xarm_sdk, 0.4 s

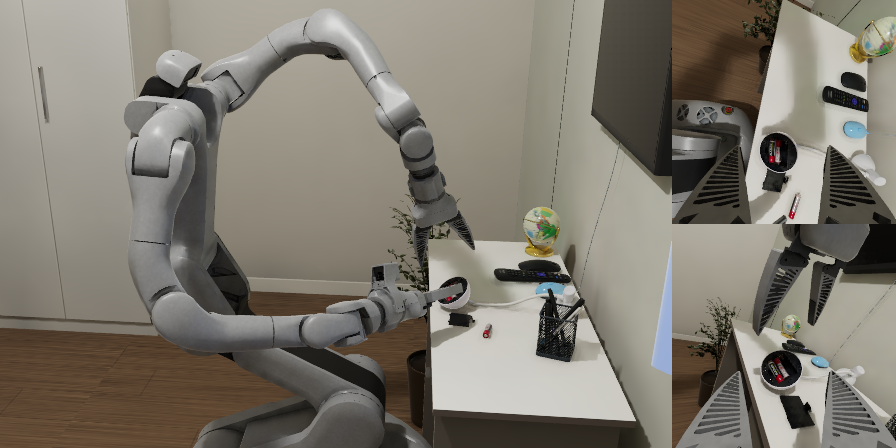R 284 49 71, 57 81 -16, 79 -47 40, 118. L 310 127 136, 27 27 -92, 94 14 32, 118. Base. Camera 183 -1549 817, -8 94 -34, 100 8 0
right.set_servo_cartesian([284.1, 49.2, 71.3, 112.0, -64.7, 124.9])
right.set_gripper_position(839)
left.set_servo_cartesian([309.8, 127.4, 135.7, 161.0, -12.5, 102.5])
left.set_gripper_position(837)
base.move(0.0, 0.0, 0.0)

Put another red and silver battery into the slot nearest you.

right.set_servo_cartesian([281.7, 46.0, 71.7, 112.0, -64.7, 124.9])
right.set_gripper_position(848)
left.set_servo_cartesian([309.8, 127.5, 135.8, 161.0, -12.5, 102.5])
left.set_gripper_position(850)
base.move(0.0, 0.2, 0.0)
